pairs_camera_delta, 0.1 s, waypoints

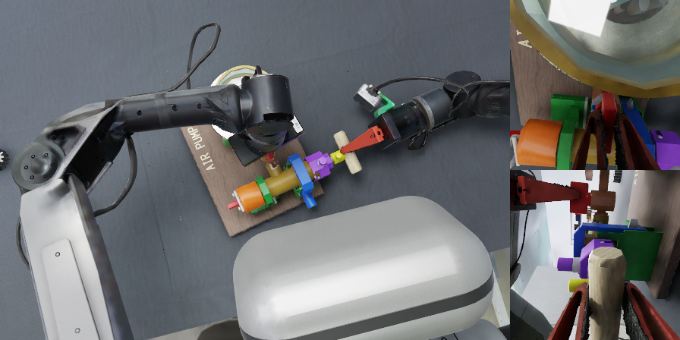R 163 -33 977, -90 42 -6, -2 11 99, 20. L 20 -37 936, 1 17 99, 87 -49 7, 7. Camera 1037, 0 -17 -98

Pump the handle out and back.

R: position x=-11 y=+7 z=-1 rotation rx=-0.6 ry=-0.3 rz=-0.3 grip=-20 | L: position x=+0 y=+0 z=+1 rotation rx=+0.0 ry=+0.2 rz=+0.6 grip=-7
